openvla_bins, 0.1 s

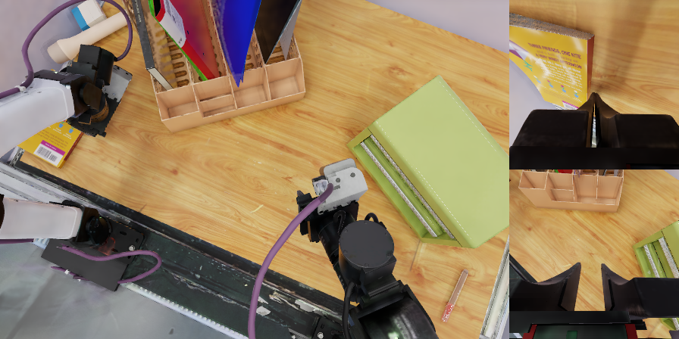R 97 38 563, -28 -71 64, 95 -32 6, 37. L -382 -96 756, -36 -1 93, 83 44 33, 0. Camera 749, 0 -16 -99

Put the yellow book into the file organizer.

128 128 128 128 128 128 105 122 125 128 128 128 128 0
